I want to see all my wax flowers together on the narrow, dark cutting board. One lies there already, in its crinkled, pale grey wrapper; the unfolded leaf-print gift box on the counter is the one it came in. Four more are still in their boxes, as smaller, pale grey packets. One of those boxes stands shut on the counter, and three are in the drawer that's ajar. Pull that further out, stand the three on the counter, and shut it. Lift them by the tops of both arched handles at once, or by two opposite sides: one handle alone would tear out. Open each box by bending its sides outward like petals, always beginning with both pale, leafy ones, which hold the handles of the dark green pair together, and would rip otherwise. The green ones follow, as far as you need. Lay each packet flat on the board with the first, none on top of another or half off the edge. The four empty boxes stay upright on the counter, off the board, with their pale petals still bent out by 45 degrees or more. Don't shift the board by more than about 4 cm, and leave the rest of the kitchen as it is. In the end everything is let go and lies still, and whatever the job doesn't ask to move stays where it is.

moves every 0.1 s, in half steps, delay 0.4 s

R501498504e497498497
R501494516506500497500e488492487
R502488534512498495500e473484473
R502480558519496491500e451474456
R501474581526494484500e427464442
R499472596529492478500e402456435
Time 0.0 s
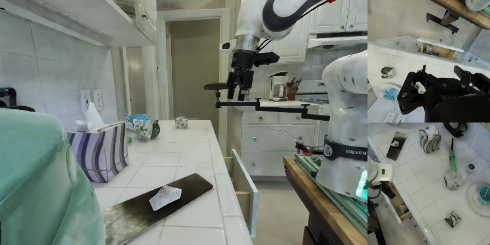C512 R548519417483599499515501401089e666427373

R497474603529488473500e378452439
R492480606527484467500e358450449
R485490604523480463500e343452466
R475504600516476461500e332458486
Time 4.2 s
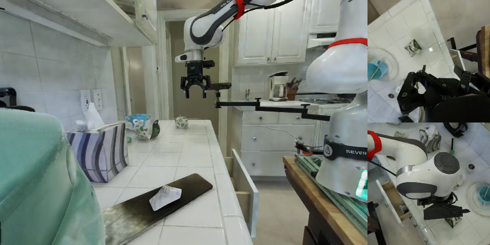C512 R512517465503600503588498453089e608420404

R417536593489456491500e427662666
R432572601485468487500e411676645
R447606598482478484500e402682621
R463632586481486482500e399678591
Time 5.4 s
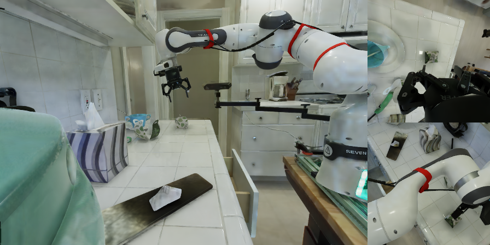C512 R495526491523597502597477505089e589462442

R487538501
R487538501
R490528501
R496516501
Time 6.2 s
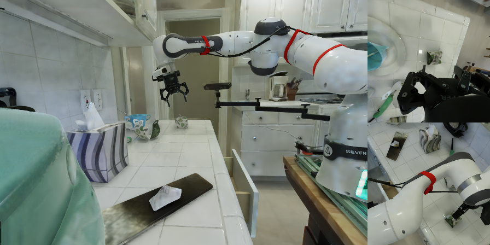C512 R493531491524597501597476506089e585467443

R504494499
R503494497
R503494497
R503496497
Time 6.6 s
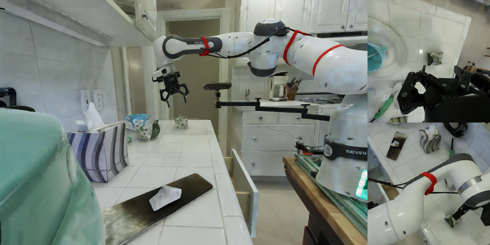C512 R493531491524597501597476505089e585468443

R503500497
R503502497
R503504497
hold
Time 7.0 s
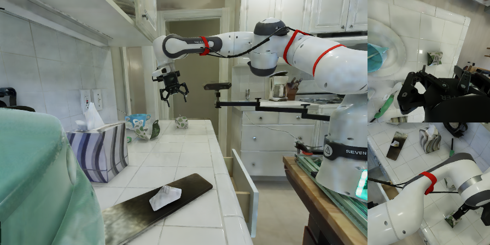C512 R493530491524597501597476505089e585467443

hold
hold
hold
hold
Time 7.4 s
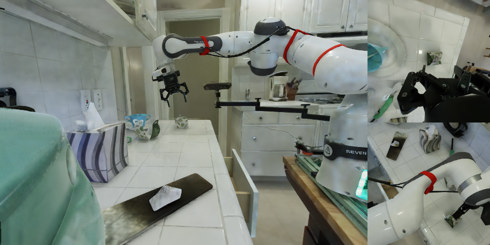C512 R493530491525597502597475505089e585467443

R501508501499500501484
R501516501499498501484
R503522503499498501471
R501526501497498503481
R500530503497498503468
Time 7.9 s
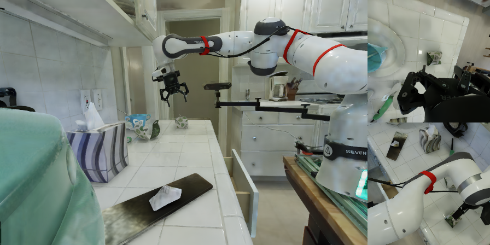C512 R493530491525597502597475505086e585467443

R497532503497498506476
R496540501497498506482
R497546500495498507491
R499552499495498507500
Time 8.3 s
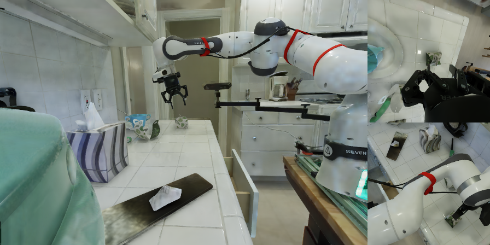C512 R495532491526596502596474505055e586467443

R499552499497498506500
R496544498497500506500
R490530498498500507500
R486518499498500507500
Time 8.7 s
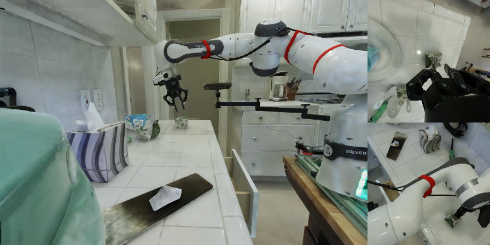C512 R496537492526596502596474506036e587468444

R484510501500498506500
R484508501500498506500
R484508501500498506464
R486508502500498506464
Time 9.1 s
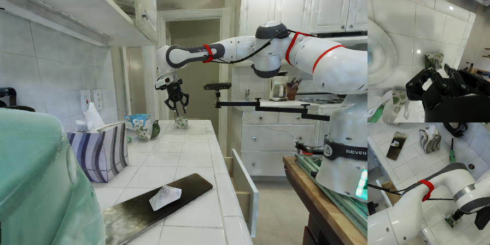C512 R498541491526596501596474506036e589469446

R489506502500500506468
R491506502498500504478
R494504503500500503488
hold
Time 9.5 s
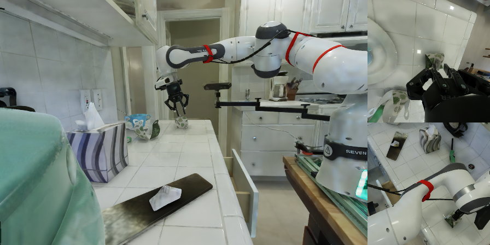C512 R497542491525597501596475507022e589469446

hold
hold
hold
hold
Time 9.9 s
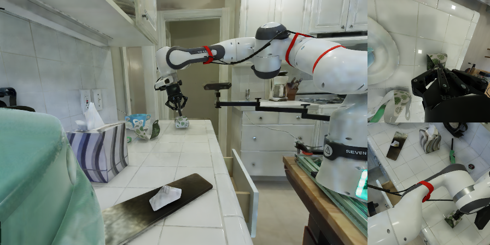C512 R496543492524597501597476507002e589470446

hold
hold
hold
R501480499
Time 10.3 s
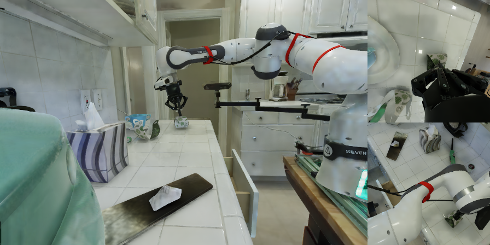C512 R495542492523597501597477507002e590470446

R501460499
R503460500
R507468502
R510478502
R513484502
R511486500
R508488500
R506490500
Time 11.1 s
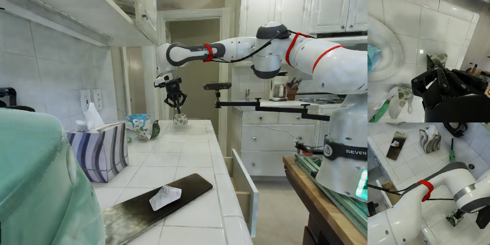C512 R494539491522598501597478506002e590470446

R501494499
hold
hold
hold
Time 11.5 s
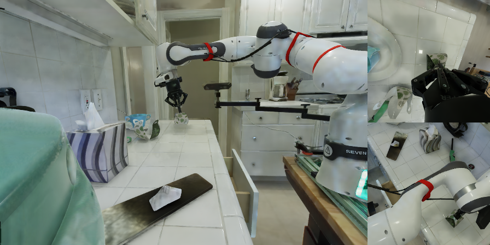C512 R496538492523597501597477506002e590469446

hold
hold
hold
hold
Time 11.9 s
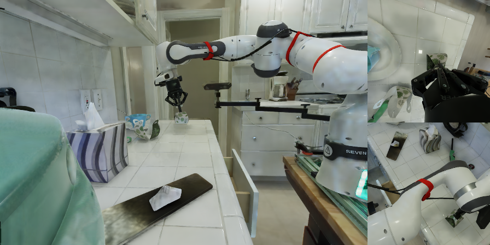C512 R496537491523597501597477506002e590469446

hold
hold
hold
hold
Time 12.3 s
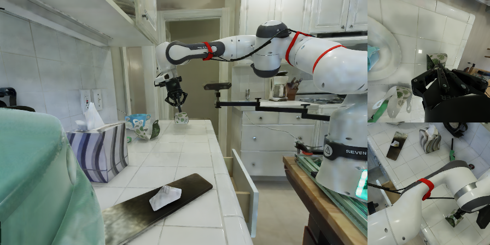C512 R496537492524597501597476507002e589469445

R507500493500516500498
R513500488500534500498
R522498482500548500498
R526498481500556500498
R532496481501560501498
R535498479503560500498
R535498476503560500498
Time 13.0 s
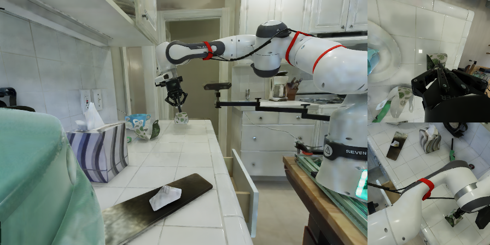C512 R496537490524597498597476496002e590468446

R531498471503560500498
R527496470503560503498
R524496470503560503498
R522496471504560504498
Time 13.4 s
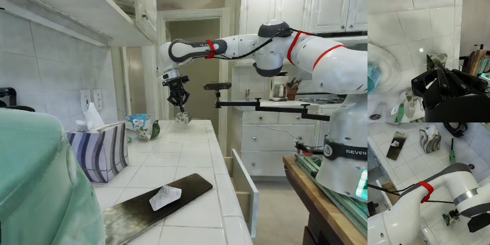C512 R500537488523597491591475468002e593467447

R524494473504560504498
R522494471504560504498
R524494470504560504498
R524492470504560504498
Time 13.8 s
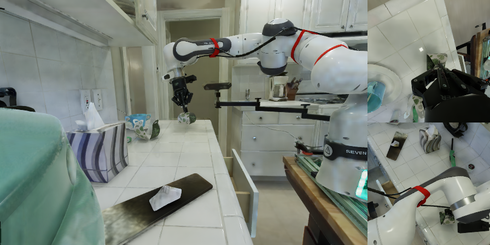C512 R504537485520597484575474440002e599466448

R525492468506560503498
R525490468506560503498
R524490470506560503498
R522490471506560503498
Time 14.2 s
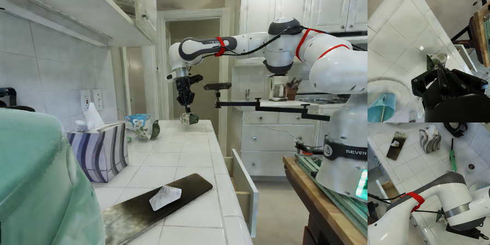C512 R507537483516597479557474422002e606464449

R522490471507560505498
R520490471507558505498
R518490472506558503498
R520498471506550503498
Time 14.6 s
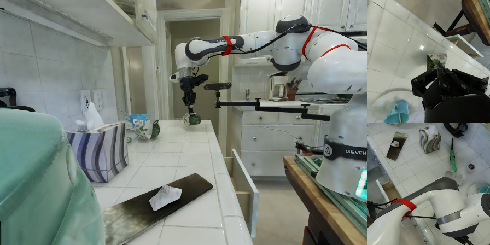C512 R510537480510597476531474409002e614462450

R520504471506540503498
R517502474506526503498
R509502478506516503498
R502500482507508505498
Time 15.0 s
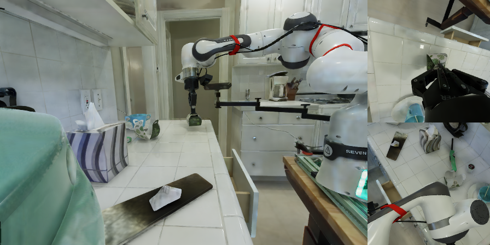C512 R513538478503597475504474403002e621460450

R496502487507506505498
R496504490507504505498
R496506496507504505498
R497508497507502505498
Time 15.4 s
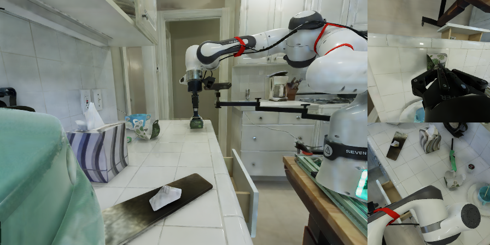C512 R516541475501597474495474404002e625460449

R496506498507502505498
R494500500507502505498
R493496498508502506498
R492494500508502506498
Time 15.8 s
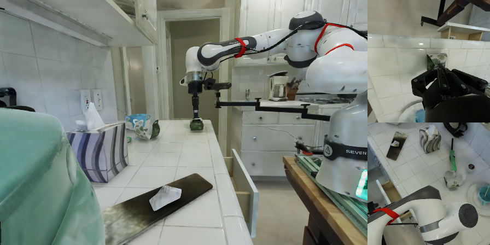C512 R516543475501597474494474404002e626460449

R493492498508502506498
R494492500508502506498
R497492500507502505498
R499492499506502503498
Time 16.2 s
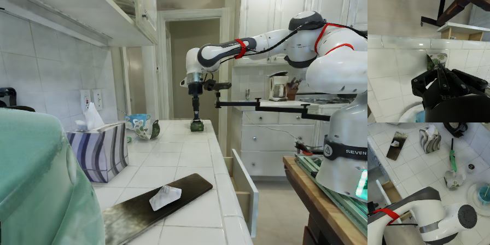C512 R516544475501596474494474404002e626460449

R499492499
R499494499
hold
hold
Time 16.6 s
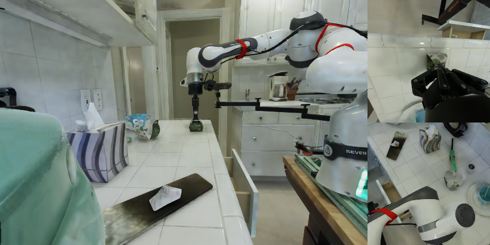C512 R515544475499597477494477403002e627460449

hold
hold
R499500501500500500534
R499500501500500500534
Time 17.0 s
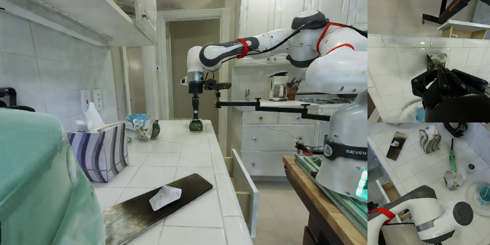C512 R515543474498597477494477403002e628459449

R499500501500500500531
R499500501500500500521
R499500501500500500512
hold
hold
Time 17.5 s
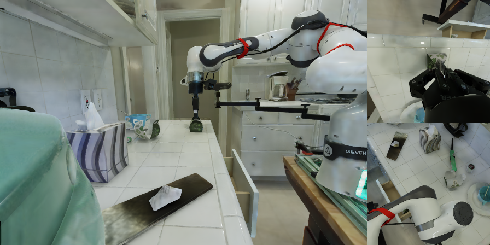C512 R515543474498597477494477403025e628459449

hold
hold
hold
hold
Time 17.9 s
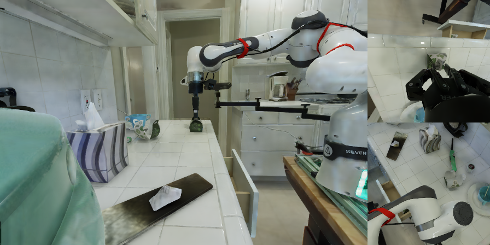C512 R515543474498597477494477403037e628459449

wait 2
R500472508499500499518
R501442516499500499518
R502448509507500510520
R506464497512500519511
R513488488517500528510
R522506482521502532506
R523512478523504536511
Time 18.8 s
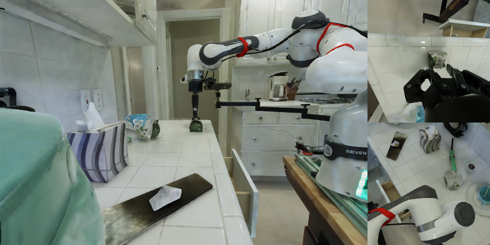C512 R514538477496598479493479403056e630459448

R521512473524504538506
R517508468523504539510
R513504467521504540506
R507500469513502529506
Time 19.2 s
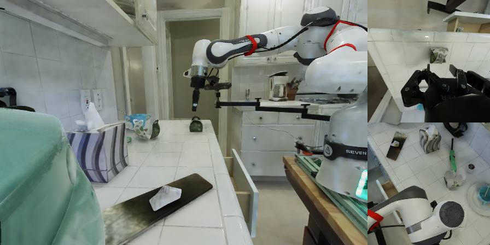C512 R514537478481598490495488401068e639457446

R504496475505502520500
R499492482501500510500
R496488490500500506500
R496488493
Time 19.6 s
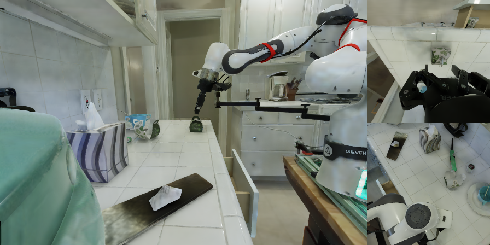C512 R516539475463593502494500400079e651458442

R496488496
R499490496
R501494499
R504498499
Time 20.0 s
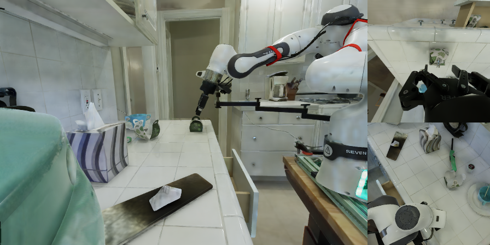C512 R516539474461592502494500400079e654458441

hold
hold
hold
hold
